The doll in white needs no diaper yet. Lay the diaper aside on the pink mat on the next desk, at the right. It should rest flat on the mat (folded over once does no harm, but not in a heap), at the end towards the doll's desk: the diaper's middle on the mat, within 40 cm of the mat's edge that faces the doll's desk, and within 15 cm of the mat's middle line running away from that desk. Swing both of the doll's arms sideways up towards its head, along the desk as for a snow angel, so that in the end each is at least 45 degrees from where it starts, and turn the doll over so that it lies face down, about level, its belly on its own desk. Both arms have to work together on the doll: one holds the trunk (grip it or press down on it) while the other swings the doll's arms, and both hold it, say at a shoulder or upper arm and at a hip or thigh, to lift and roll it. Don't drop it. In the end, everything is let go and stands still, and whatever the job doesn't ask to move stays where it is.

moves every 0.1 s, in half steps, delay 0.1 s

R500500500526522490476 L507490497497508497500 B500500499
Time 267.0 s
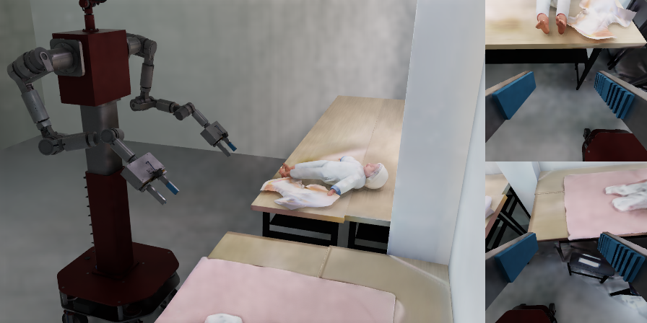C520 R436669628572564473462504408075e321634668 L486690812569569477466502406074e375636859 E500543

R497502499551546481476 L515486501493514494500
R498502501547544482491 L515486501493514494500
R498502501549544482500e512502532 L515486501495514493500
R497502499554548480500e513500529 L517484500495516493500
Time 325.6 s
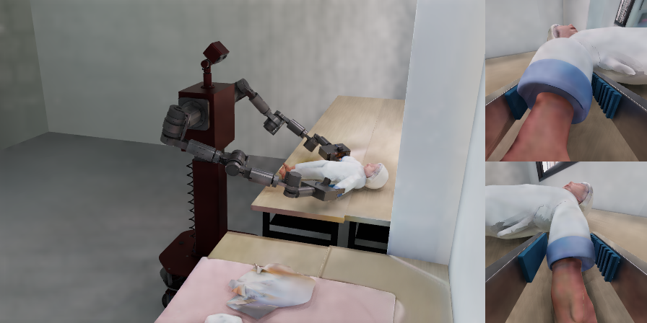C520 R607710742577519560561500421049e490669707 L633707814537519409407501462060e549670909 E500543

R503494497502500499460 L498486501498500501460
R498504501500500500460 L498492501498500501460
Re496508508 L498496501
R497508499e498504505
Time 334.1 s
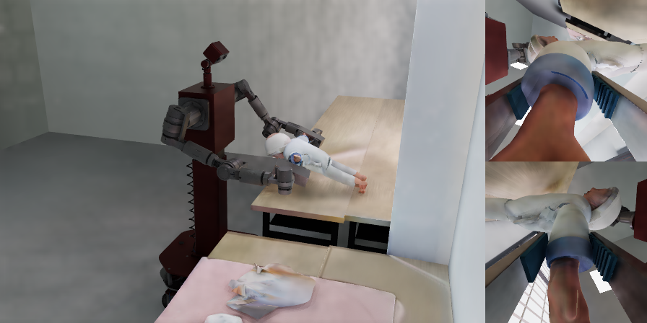C520 R556672732522498597407469521047e483666686 L573677813461492408586533460058e543678904 E500543

R496520501494498496490 L496522501504502492490
R497524503493498492490 L498528501502502489490
R495528504493498492490 L497530499502502489490
R494528502494498494490 L497528499503502490490
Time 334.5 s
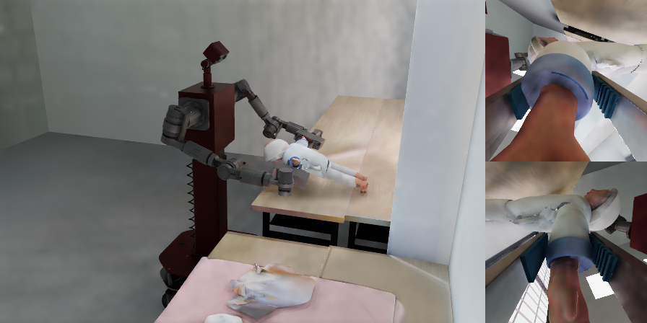C520 R556676732521502598406474521047e483666687 L573682813459496409587528460058e544677904 E500543

R494528502492500494490 L496528501505502490490
R496524501494500494490 L496528501505502490490
R497522503496498495490e501494496 L498522501504502492490
R497520503495498498490 L500520500502500495490
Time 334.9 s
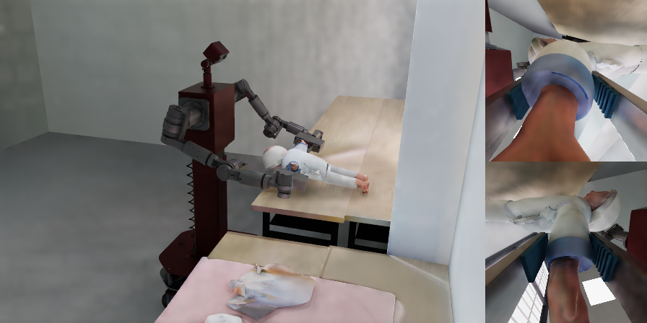C520 R555682733521506598404480522047e483667687 L572687813458502409589522459058e545676903 E500543

R496518501495500498490 L499520498500500494490
R498518501497500497490 L497520499501502496490
R498518501497500497490 L498518501502502495490
R498514501 L500516500
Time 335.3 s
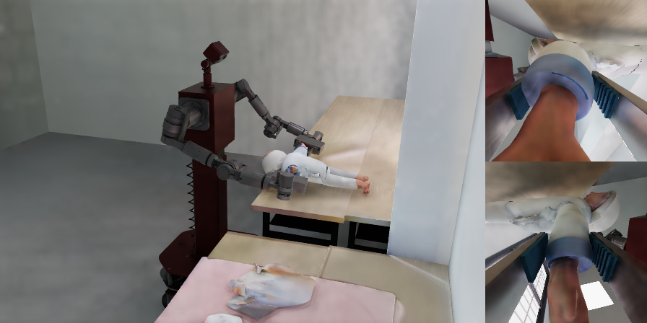C520 R554686733521509597404484522046e483667687 L572692813458505410589519459058e545676903 E500543

R496514501499500496490 L500514500501500496490
R496512501 L498512501
R498510501497500499490 L498514501501502497490
R498508501 L498512501501502497490
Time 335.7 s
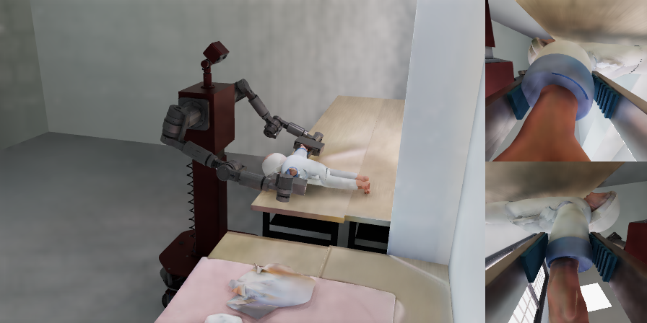C520 R554689733521509597403486522046e483667687 L572694813458506410590517459058e546676902 E500543

R498510501497500499490 L500510500501500497490
R498510501 L500510500
R498508501 L498508501501500497490
R498506501499500498490 L498508501
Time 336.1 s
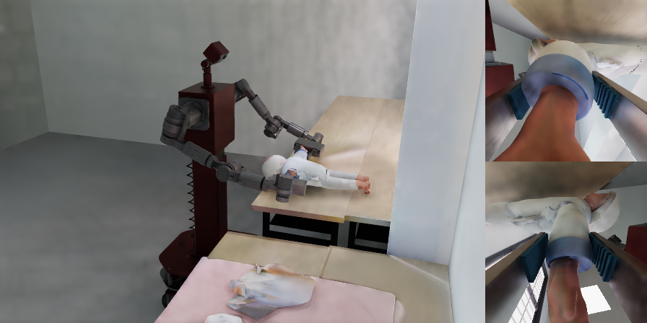C520 R554691733522511597403488523046e482668687 L572696813458508410590516459058e546675902 E500543

R498506501 L498510501501502497490
R498508501497500499490 L498508501
R498508501 L500508500501500497490
R498508501 L500510500
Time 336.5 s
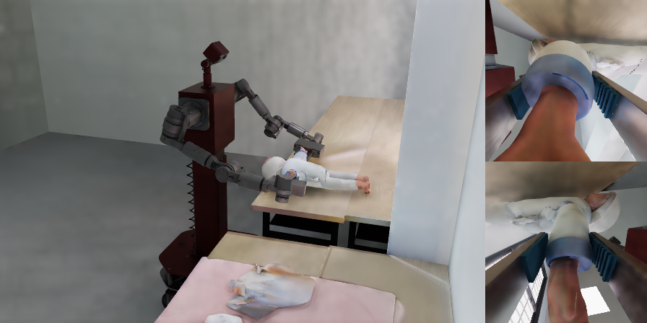C520 R553692734522512597403490523046e482669687 L572697813457509410590514459058e546675901 E500543

R498508501499500498490 L498510501501500497490
R498506501 L498508501
R498506501 L500508500501502497490
R500506500 L500506500
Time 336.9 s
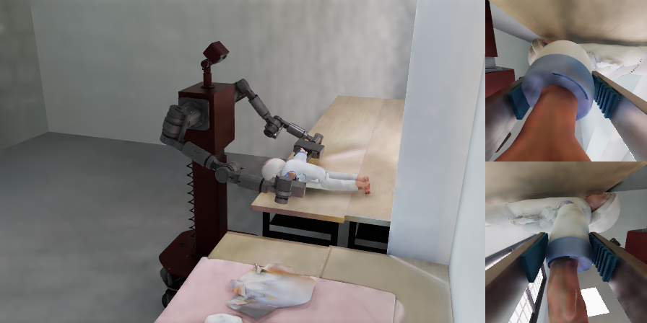C520 R553694734522512597403491523046e481669688 L572699813457510410590513459058e546675901 E500543

hold
hold
hold
hold
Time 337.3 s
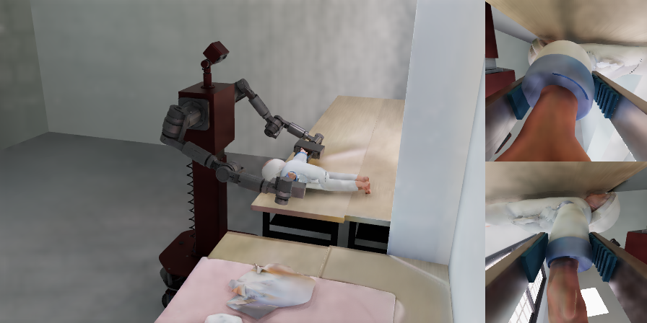C520 R553694734522512597403491523046e482669688 L572699813457510410590513458058e547675901 E500543

L498502501499500498518
L498502501499500498518
L498502501500500500510
hold
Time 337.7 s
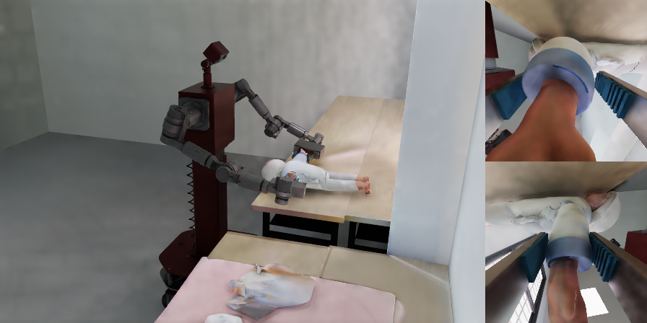C520 R553694734522512597403491523046e482669687 L572699813457510410590513458075e547675901 E500543

hold
hold
L503496509
L509492520
L512490523
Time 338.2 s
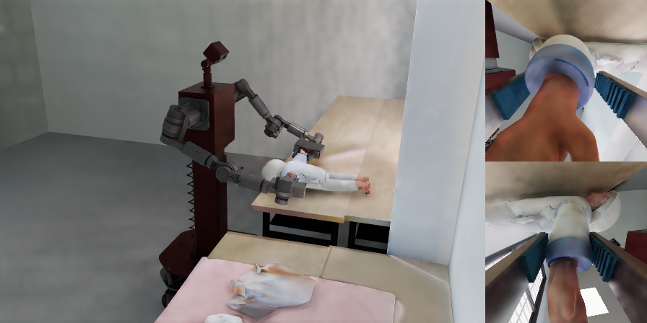C520 R553694734522512597403491523046e482669687 L573698815457510410590513458075e547674902 E500543

L512488521
L510488522502498499500
L510488522
L508492518
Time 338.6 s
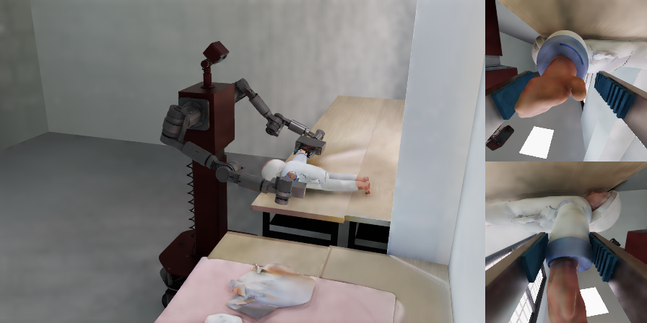C520 R553694734522512597403491523046e482669687 L575695820458511410590513459075e547672906 E500543

L506476511513494495495
L505460507526488491495
L501458504527486486493
L500460500528486488494
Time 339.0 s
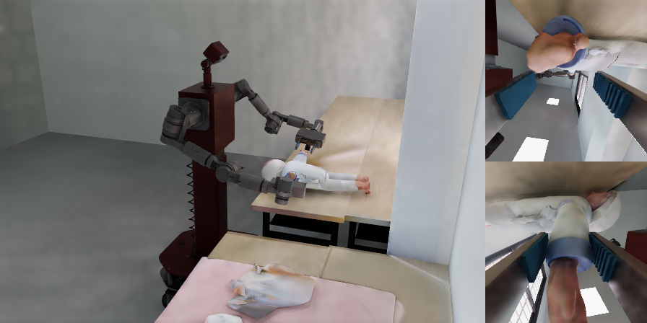C520 R553694734522512597403491523046e482669687 L576687821465526410594514468069e546670915 E500543

L498456501528486488494
L500458500528486488495
L498460494528486488491
L497464492528486488492
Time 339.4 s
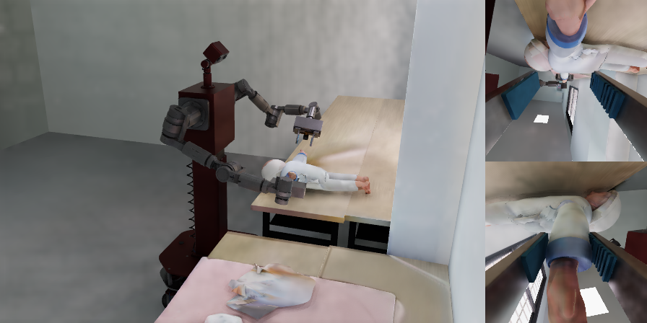C520 R553694734522512597403491523046e482669687 L576679821478548415598512482060e546662924 E500543

L496466489528488488489
L495470485528486488491
L493472481528486488488
L493472481527488486490
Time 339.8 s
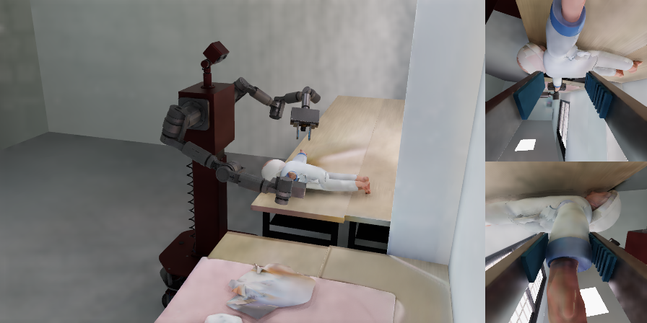C520 R553694734522512597403491523046e482669687 L576673818492567426600507496045e552650925 E500543

L499480490514494491500
L501492497
hold
hold
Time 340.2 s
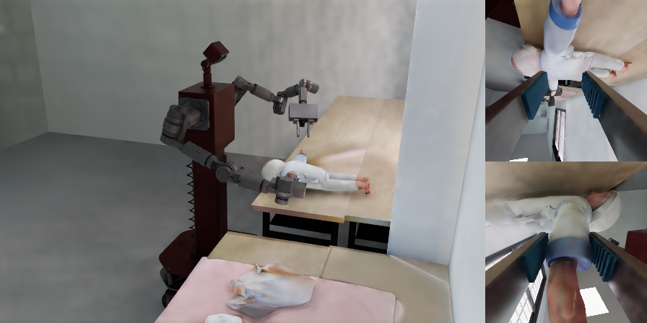C520 R553694734522512597403491523046e482669687 L575670817496571430600504498042e555645921 E500543

hold
L500506489e503502490
L504518463503496503500e513508466
L507532430504494505500e523514433
L503542399505496502500e527516406
L494546379509496501500e526512385
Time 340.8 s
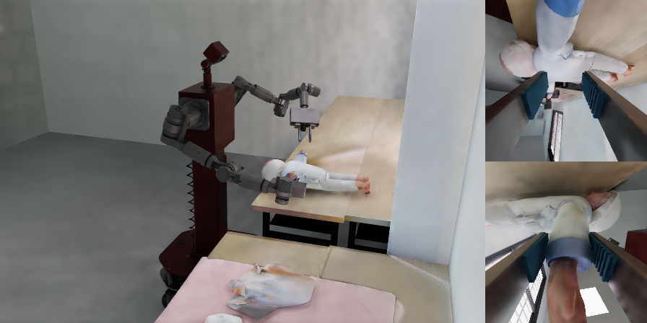C520 R554694734522512597403491523046e482669687 L576677804497574432600506502042e558646909 E500543

L483544371509498497500e520506375
L478540376510498492500e509498380
L475530390507500491500e501494392
L474518412505502490500e496492415
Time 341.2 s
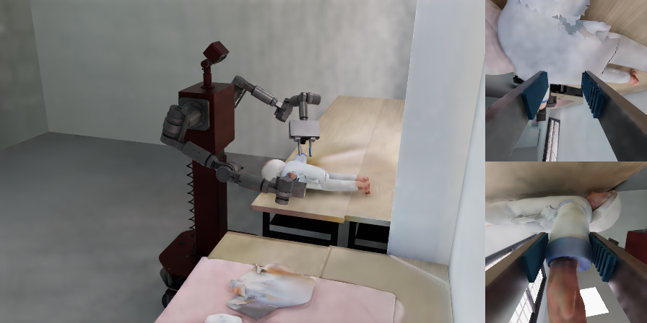C520 R554694734522512597403491523046e482669687 L572685778501578438600502505042e561647887 E500543

L480508448504500494500e494494447
L491502480e497498480
L498500494
hold
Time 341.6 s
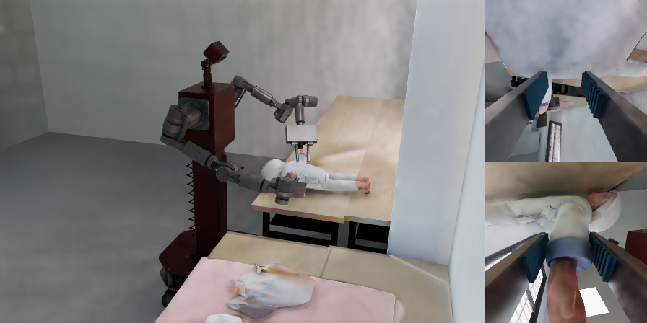C520 R554694734522512597403491523046e482669687 L570686771503579439600500505042e560646877 E500543

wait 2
L500504500
L500506500
L500508500e491532493
L500508500e489538491
L498510501
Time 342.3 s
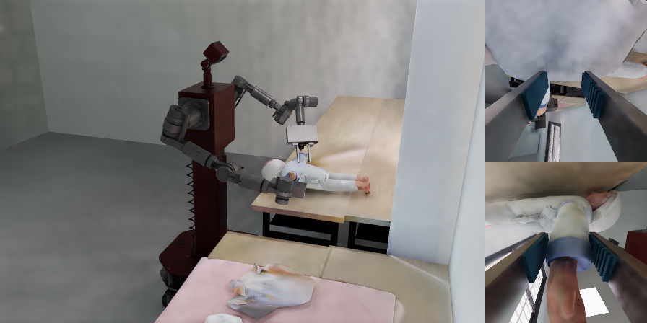C520 R554694734522512597403491523046e482669687 L571688771504580439600500505042e560649877 E500543

L498506501
L500506500
L500508500
L500508500e492522496
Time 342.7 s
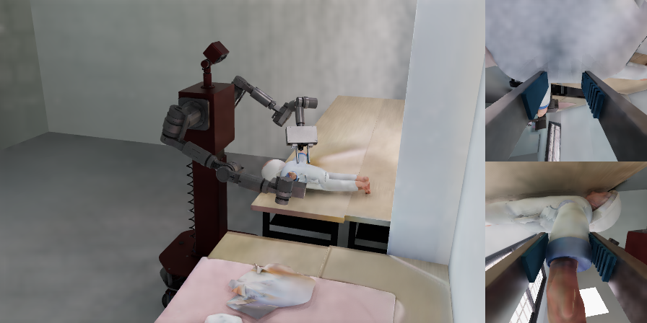C520 R554694734522512597403491523046e482669687 L570689771504579439600499505042e559651876 E500543

L500506500e492522494
L499506498
L499508498
L500508500
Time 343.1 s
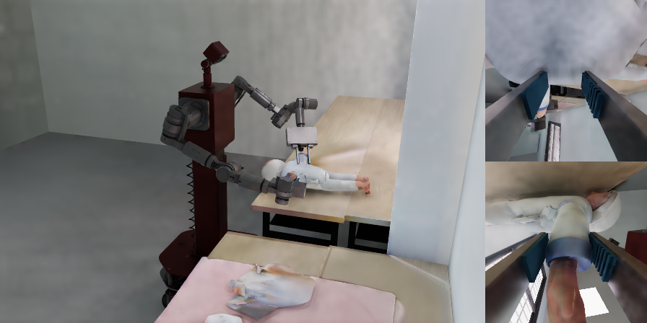C520 R554694733522512597403491523046e482669687 L571690771504579439600499505042e558653876 E500543

L500500500
L500500500
hold
hold
R489500504497514499490
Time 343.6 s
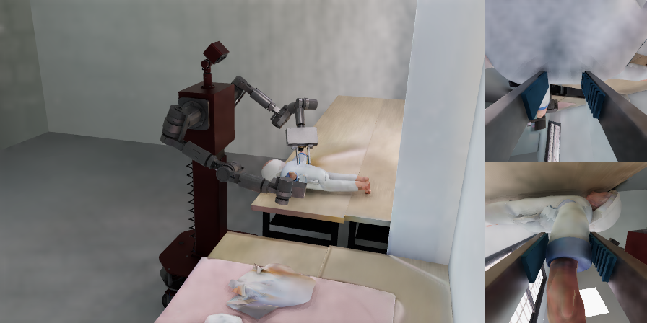C520 R554694733522512597403491523046e478673688 L571690771504579439600499505042e558654876 E500543

R479500505497528499490
R477500506499522498490e405590514
R477506506502522499490
R477504508500530500490
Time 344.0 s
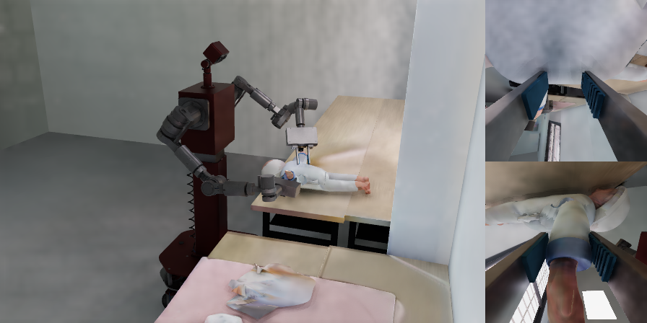C520 R551693734537512592408491538045e465686690 L571690771504579439600499505042e558654875 E500543

R481506507500522500490
R484506508500520500490
R482504510500524500490
R482504508500522500490
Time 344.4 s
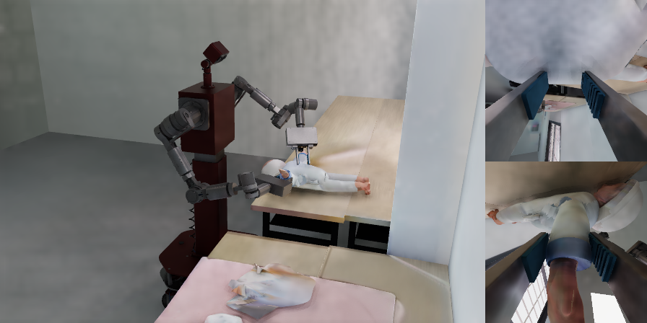C520 R546693736555512583418491556045e447697696 L570690770504579439600499505042e558654875 E500543

R484504510500520500490
R487502511498520501490
R490504508498518501490
R490504508500516500490
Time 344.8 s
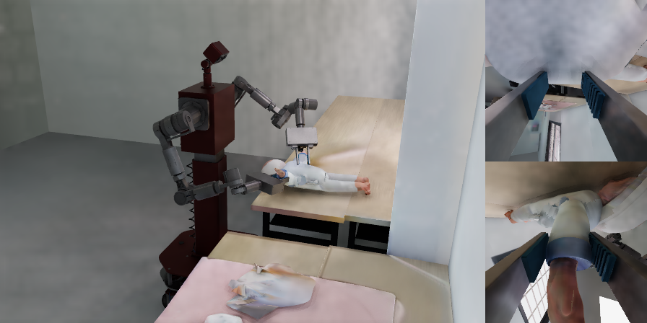C520 R544693737566512575426492567045e436701702 L570690770504579439600499505042e558654875 E500543

R490502508500514500490
R490502508500514500490
R492500507500512500490
R494502506501510502490
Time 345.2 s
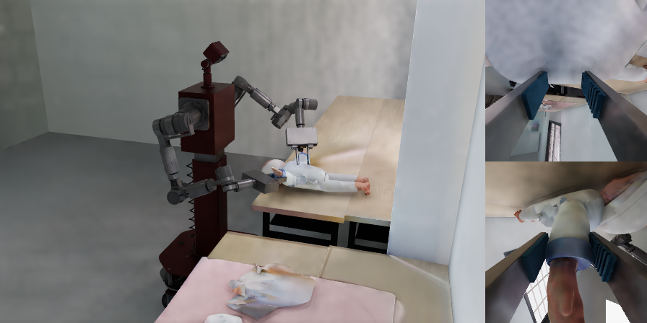C520 R542693739574512566434492575045e427703709 L570690770504579439600499505042e558654875 E500543

R494504506501510502490
R494502508502510499490
R498502505500508500490
R497502503501506502490
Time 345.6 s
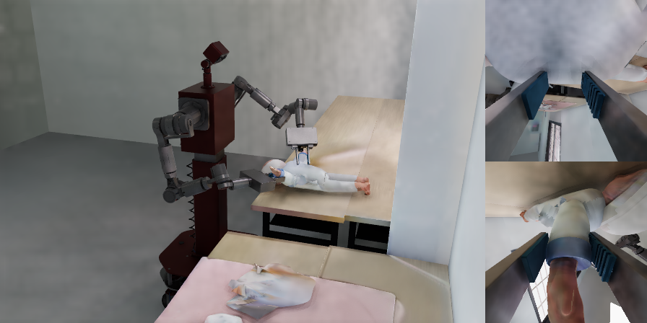C520 R541693740578512561440492579045e422703714 L570690770504579439600499505042e558654875 E500543

R496500506500508500490e479500514
R494500508500510500490
R494502506501510502490
R496502506500510500490
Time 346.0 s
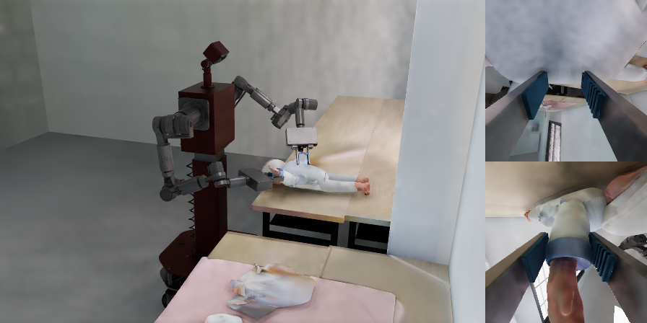C520 R540693741582512556444493583045e419703718 L570690770504579439600499505042e558654875 E500543

R496502506502510499490
R496502506503508501490
R496500506501506502490
R499500503500504500530
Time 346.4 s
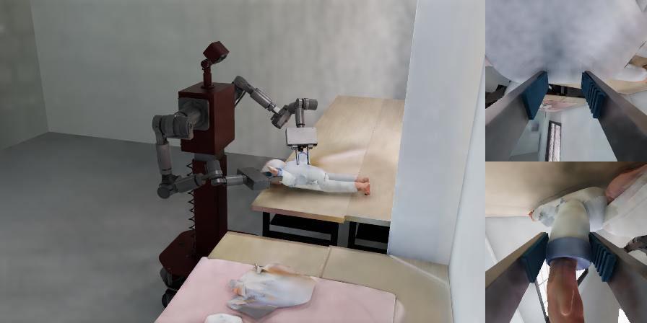C520 R539693742586512550450493587045e415703724 L570690770504579439600499505042e558654875 E500543

R501502502500502500530
R501500502500500500519
R500500500
hold
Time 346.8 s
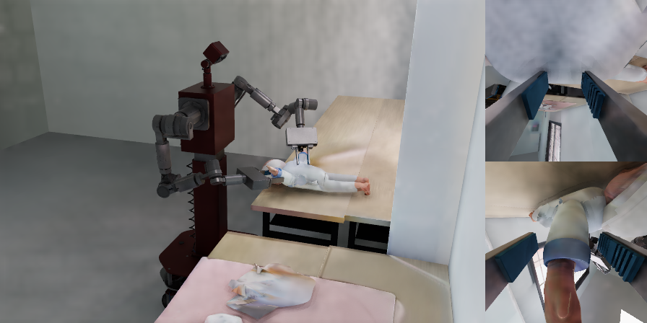C520 R539693743586512550451492587074e414702725 L570690770504579439600499505042e558654875 E500543

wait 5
R489496493 L501492502
R481490488 L502484506
R479488488499500503500 L502480506
R479488488 L501480504
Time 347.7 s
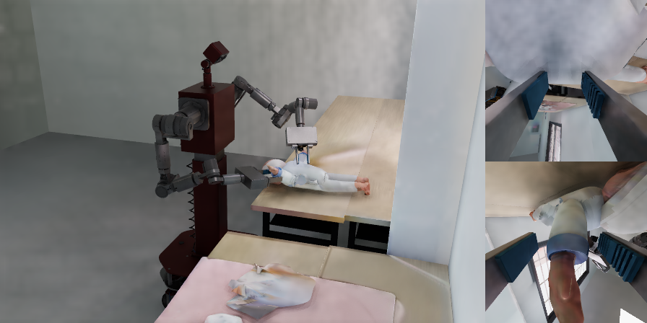C520 R536691742586512550450491586074e412702724 L570688771503579439600499504042e558653875 E500543

R481490488 L504480505
R479490488 L504480505
R481490490 L501482504
R489474493490500514495 L504476511508504499500
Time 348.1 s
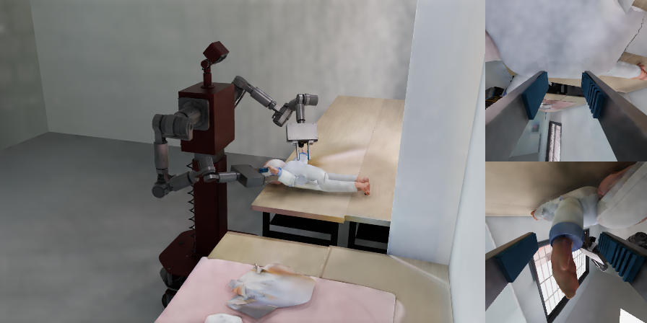C520 R532689739586513550451492587074e411702722 L571685772503579439600499504042e559650875 E500543

R494454496481500526495 L507470519515506499500e503464473
R499456492481500519493 L505476515513506500491e499476473
R501472497486498514494 L503486509511506500491
R499474498488500513500 L503490508511504500500
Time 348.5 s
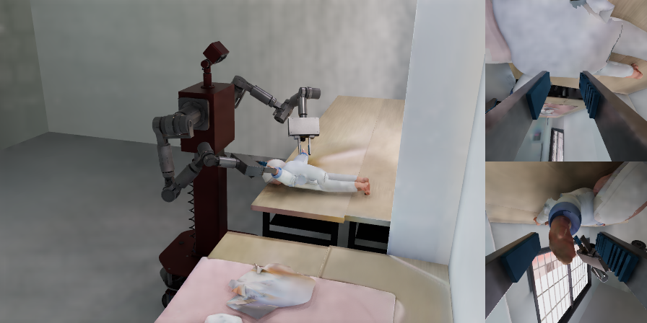C520 R530682738582532548451493587067e422701714 L572680776501585448600499500034e559643872 E500543

R498470501492500513500 L503486509511504500500
R500478500494500508500 L502490506506502500500
R503478501493500509493 L502488506506502500495e492480490
R503476501489500512493e526450484 L503488509508504499495e491472486
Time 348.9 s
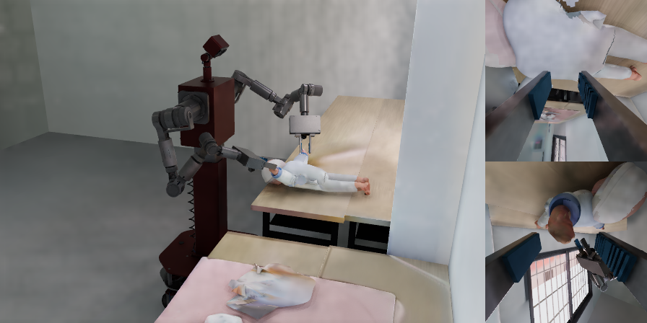C520 R530677738579540547451494587065e428695711 L573678778500588453600499498032e559637870 E500543

R503470501489500512500e522440484 L501486510510504499500
R503474501491500512500 L501488508511504500500
R503482501494500508500 L501490504504502501500
R505488502494500506489 L501492504504502501495
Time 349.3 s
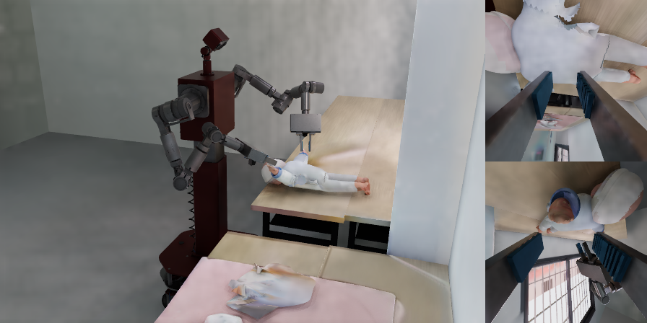C520 R531673739574551544452496587061e438687708 L573677780499591459600498495030e558631867 E500543

R505484502493500509489e551480482 L503492508506504500495
R506482504493500509500e551476469 L503490508506504500500e494492483
R507486502492500507500e543476478 L502492506506502500500e493494479
R505488502494500506500e538478489 L501492504506502500500
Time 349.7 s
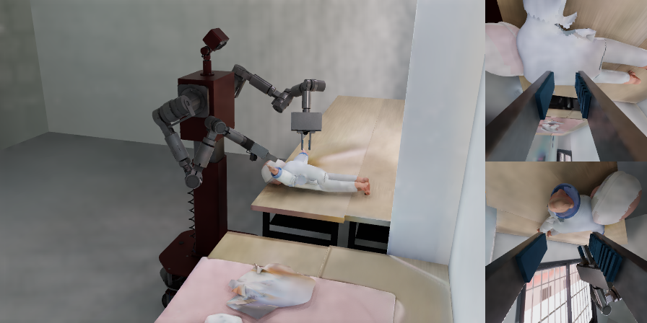C520 R532670739571558541452497588051e449684706 L574676782498593464600499492026e558629865 E500543

R505488502496500506500 L501492504506502500500
R505490502498500505500 L501494502
R503492503498500505489 L501494502502502499494
R503492503496500506489 L501494504504502499495
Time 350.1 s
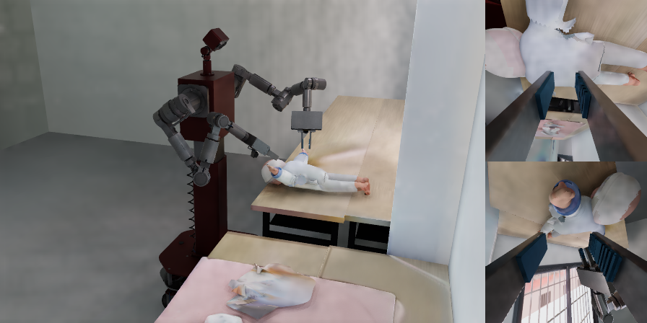C520 R533668740568562539453497588045e457680705 L574675782498594467600499491023e557627863 E500543

R505492502495498504500 L503494503504502499500
R505494502497498503500e519486510 L503496501
R503494501498500505500e520486514 L501496502503502501500e493500487
R503492503498500505500 L501494504504502501500e492498484
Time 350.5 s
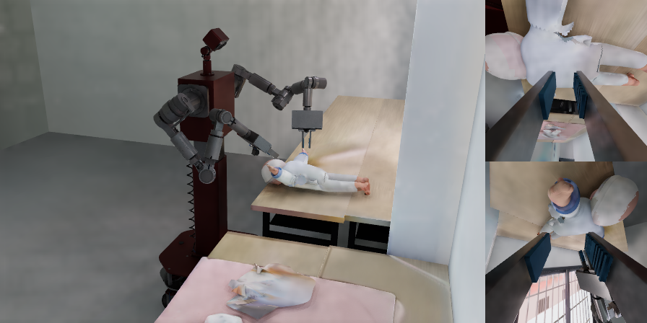C520 R534667740565566537452498588042e463678705 L574674783497595470599499489022e557625862 E500543

R505492502497500503500 L501494502
R503494503497500503500 L501496502502500499500
R503494503496500506500 L501496504504502501500
R504494501496500506500 L501494502
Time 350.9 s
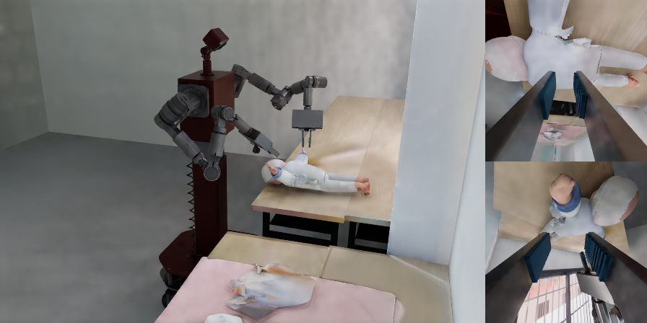C520 R535666741563569535452499588042e468675706 L575673784497596473599500488022e556624860 E500543

R505492502 L501494502502502499500
R503492503497500503500 L503496501504502499500
R501496502 L503496501
hold
